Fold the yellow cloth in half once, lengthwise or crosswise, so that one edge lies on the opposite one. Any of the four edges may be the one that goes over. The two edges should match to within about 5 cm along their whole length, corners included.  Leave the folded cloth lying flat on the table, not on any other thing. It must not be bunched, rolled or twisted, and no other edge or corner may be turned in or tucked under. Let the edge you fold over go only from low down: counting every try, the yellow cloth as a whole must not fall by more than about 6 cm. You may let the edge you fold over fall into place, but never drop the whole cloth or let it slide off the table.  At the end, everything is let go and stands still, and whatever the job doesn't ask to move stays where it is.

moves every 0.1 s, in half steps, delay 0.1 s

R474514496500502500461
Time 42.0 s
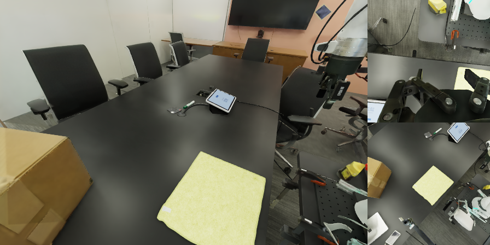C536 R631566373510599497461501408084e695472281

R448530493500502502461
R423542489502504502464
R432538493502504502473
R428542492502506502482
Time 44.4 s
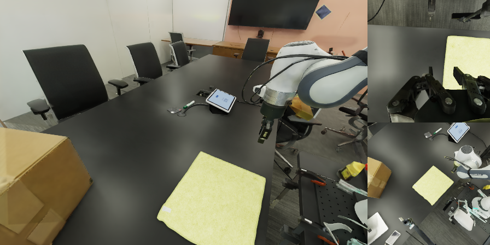C536 R580606363504600499455501411045e652465310

R434566502501508504500
R428574500501508504500
R440560501501508504500
R442566501502508502500
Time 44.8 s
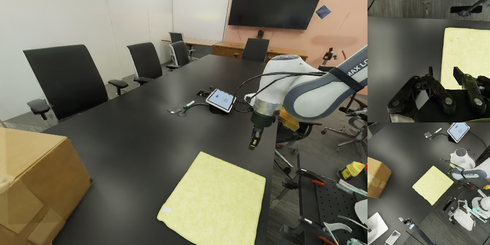C536 R574615362503600499454501411045e642468315

R442572503501508504500
R440578501501508504500
R448566503501508504500
R454562504502506502500
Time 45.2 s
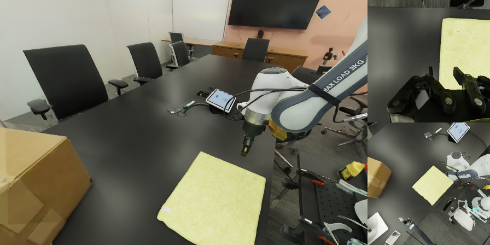C536 R569623362503600499453500412045e633472318

R460554505501506504500
R462548504501506504500
R466542505501506504500
R470536504501506504500
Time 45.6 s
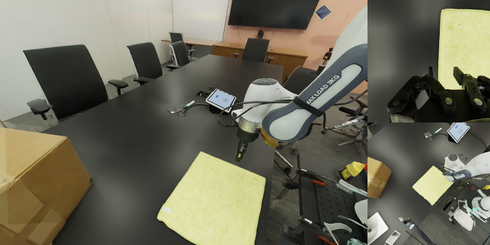C536 R565630361502600499452500412045e626476321

R472530504501506504500
R474526505501506504500
R476524505501506504500
R476522505501506504500
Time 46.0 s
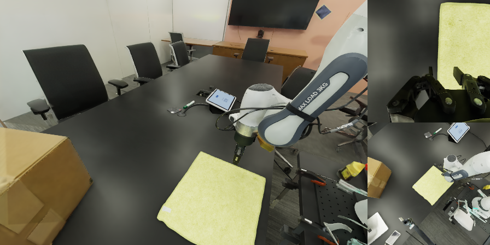C536 R564634361502600499452500412045e623479323

R476522505503506505500
R478516505501506504500
R481510504502506502500
R483506504502506502500
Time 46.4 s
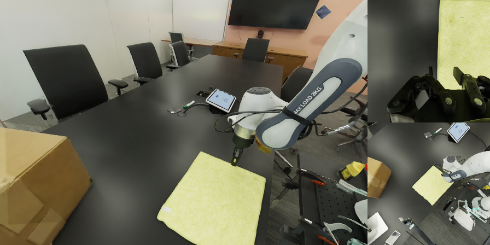C536 R563637361502600499451500413045e621480323

R485502505502506502500
R487502505502504502500
R487502503
R489502504
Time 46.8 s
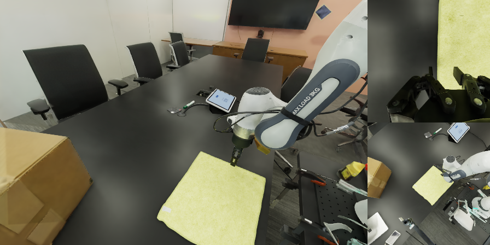C536 R562636362502600499451500413045e620481323

R491502502
R496502501
hold
hold
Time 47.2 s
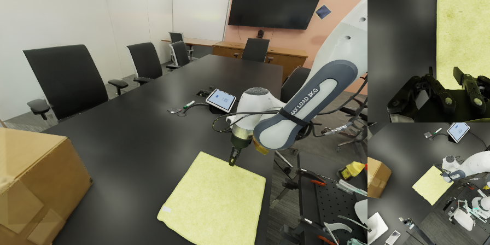C536 R561637362501600500450500414045e620481324

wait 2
R502504502
R503510505
R503512505
R505516505500500502500
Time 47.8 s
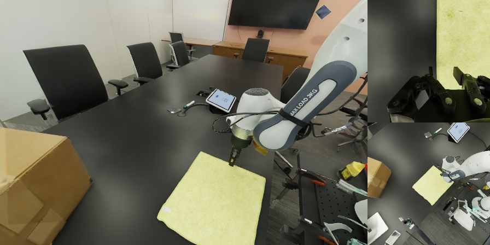C536 R561638362501600500449500414045e619482324

R503518507
R503516505
R503518505
R503518505
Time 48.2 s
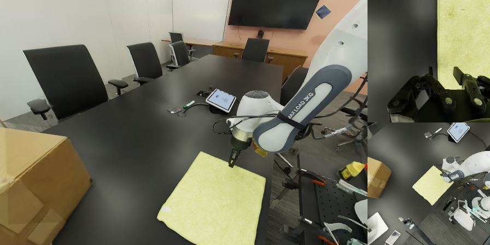C536 R561640362500600500448500414045e618483324

R503514507
R501516504
R501518504
R499518504
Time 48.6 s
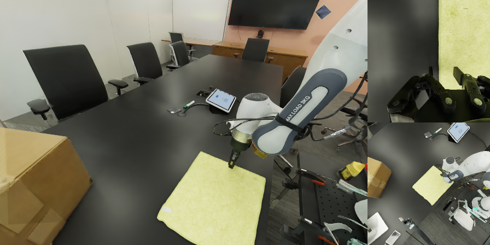C536 R562642362500600500448500415045e617484325

R500520502
R500520502
R500518502
R500520502
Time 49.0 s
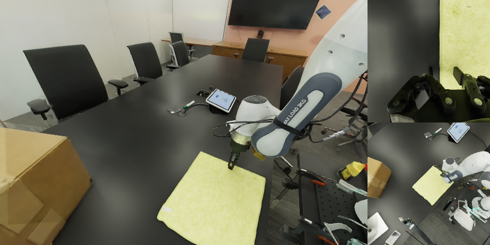C536 R562644362500600501448501415045e615486326

R500526502
R500528502
R500500500500500500500
hold
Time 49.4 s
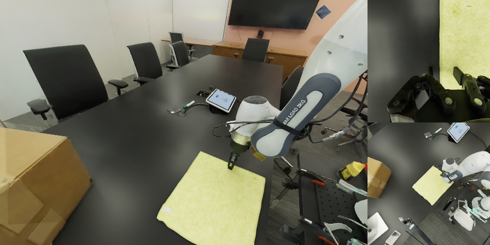C536 R561644363500600501448500415045e615486326

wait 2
R502500498500500500460
R502500498500500500460
R502502498500500500460
R506504501500500498466
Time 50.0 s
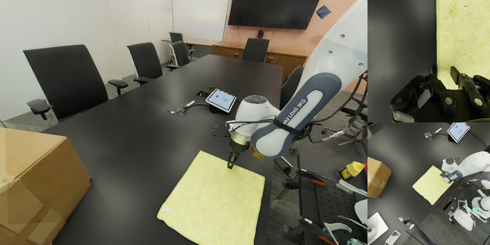C536 R560644362499600501448500415021e615486326

R510506502500500498475
R510508500498500498484
R508508493498500498491
R507508495498500498491
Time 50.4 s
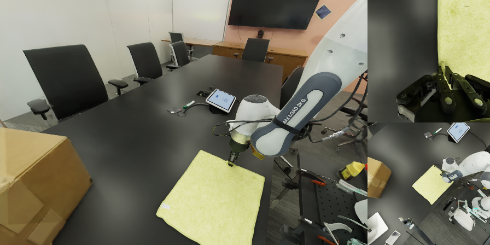C536 R561644363499600501447501415009e615485325

R507508495498500498491
R507506495
R505506495
R505506495
R505506495
R505506495
R505506495
R505506495
R505506495
R505506495
R505506495
R505506495
R505506495
R499462485
R493418476
R479382454
R470350440
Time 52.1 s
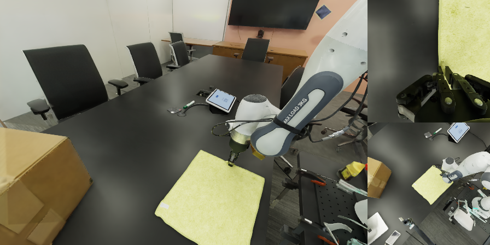C536 R559640361500600501447501415009e618483323

R466342423498498500491
R466348413
R472374414
R475398419
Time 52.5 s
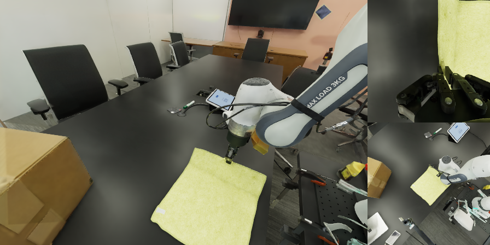C536 R550621349499600499448499415009e626475315

R478418425
R475434427
R469442428
R463446426
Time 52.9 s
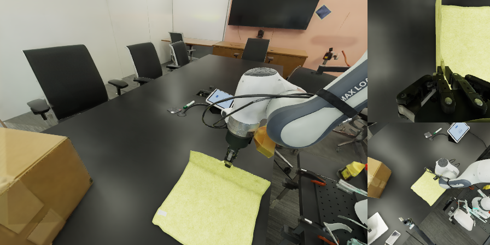C536 R544613335499600499448499415009e630472309

R457452425
R455460426503498497491
R455464426
R453478428
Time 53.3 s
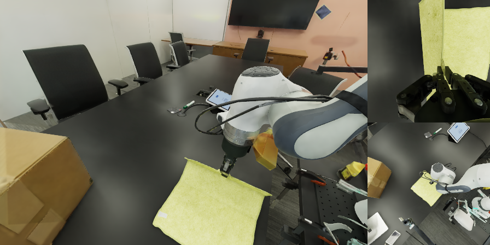C536 R538610323499600499448498415009e629472306

R450490429
R448500431
R447512433
R447520435
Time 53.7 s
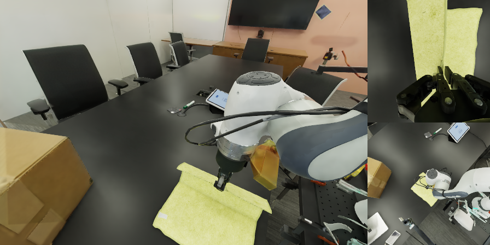C536 R531611311499600499448498414009e625474304

R444526436503498497491
R446534441
R445542445
R444548447
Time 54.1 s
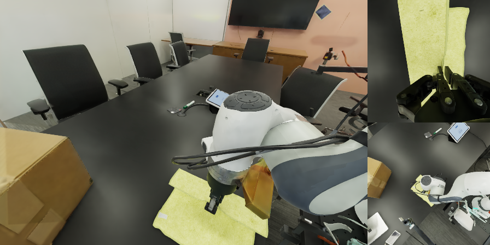C536 R525617300500600498449499414009e618478301

R447558453
R446564457
R451564464
R456546476
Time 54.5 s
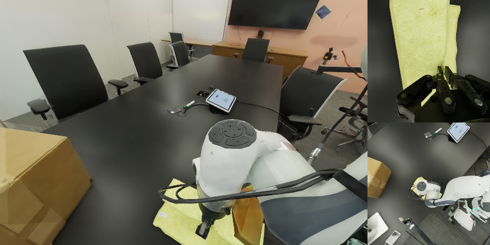C536 R521629291502600499449500414009e609486299

R462540487
R466530495502498502491
R470526497
R471522500
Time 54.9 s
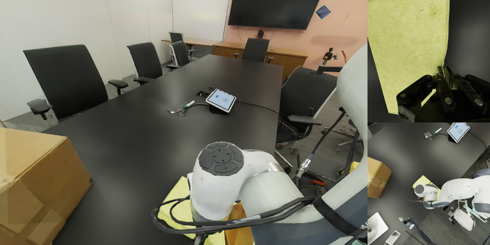C536 R519636288503600498449500414009e603491297

R474516498
R476510499
R476506499
R476502499
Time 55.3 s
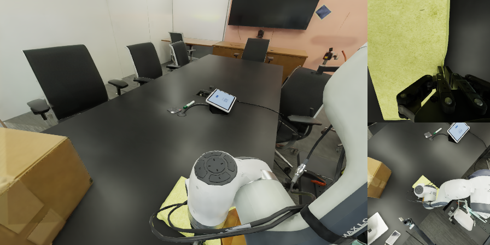C536 R518640287503600498449500414009e601494297

R477502501
R477502501
R479498502
R479492503
